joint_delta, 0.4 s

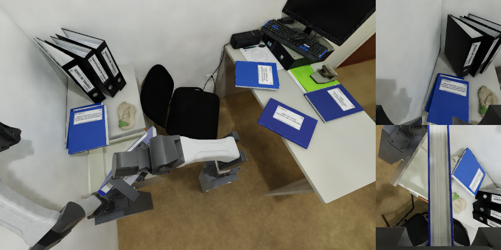R joints 86 99 129 -88 18 -47, 109 24 336, 35 47 -81, 69 46 56, 27. L joints 34 74 111 -68 20 11, 267 424 405, 87 17 -47, 20 -98 1, 46. Camera -92 -87 906, 41 -12 -91, -29 -96 0

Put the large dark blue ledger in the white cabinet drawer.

R489554419638515556473 L500500500500500500499
